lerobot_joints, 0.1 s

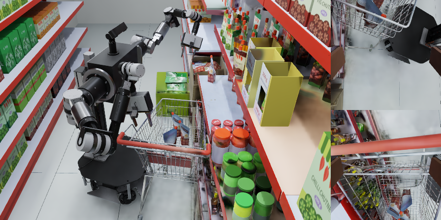R joints -2 48 59 -114 98 137 158, 383 -442 233, 26 1 -97, -97 0 -26, 74. L joints -81 18 63 -118 -146 80 31, 332 473 180, -9 -57 -82, -89 -32 32, 74. Camera 871 -1473 1090, -28 78 -56, 94 34 0
{"right_j1.pos": -2.5, "right_j2.pos": 48.4, "right_j3.pos": 58.8, "right_j4.pos": -113.8, "right_j5.pos": 97.6, "right_j6.pos": 137.2, "right_j7.pos": 158.5, "right_grip.pos": 100, "left_j1.pos": -80.7, "left_j2.pos": 17.8, "left_j3.pos": 62.7, "left_j4.pos": -118.3, "left_j5.pos": -145.5, "left_j6.pos": 80.4, "left_j7.pos": 30.9, "left_grip.pos": 100}

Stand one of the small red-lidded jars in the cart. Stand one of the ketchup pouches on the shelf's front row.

{"right_j1.pos": -2.5, "right_j2.pos": 48.4, "right_j3.pos": 58.8, "right_j4.pos": -113.8, "right_j5.pos": 97.6, "right_j6.pos": 137.2, "right_j7.pos": 158.5, "right_grip.pos": 100, "left_j1.pos": -76.4, "left_j2.pos": 22.7, "left_j3.pos": 61.1, "left_j4.pos": -118.5, "left_j5.pos": -147.1, "left_j6.pos": 76.5, "left_j7.pos": 34.8, "left_grip.pos": 100}
